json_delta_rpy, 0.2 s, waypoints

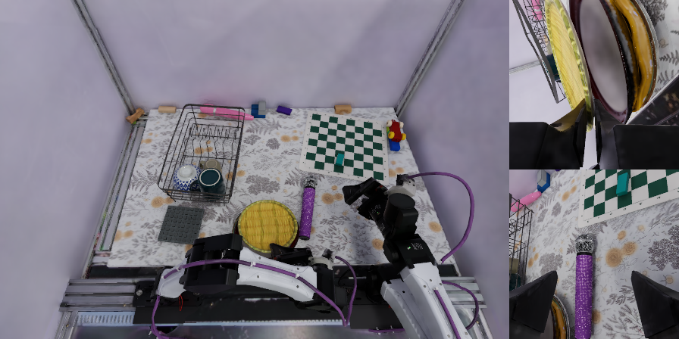R 247 -260 158, 94 7 -34, -16 -79 -59, 86. L 99 -9 111, 85 12 -51, -50 -10 -86, 6. Camera -185 50 917, 57 0 -82, -1 -100 0

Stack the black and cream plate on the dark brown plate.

{"right": {"position": {"x": 0.0, "y": 0.0, "z": 0.3}}, "left": {"position": {"x": -0.8, "y": 1.3, "z": -2.9}, "rotation": {"roll": 0.0, "pitch": 0.2, "yaw": 0.2}, "grip": 0.00}}
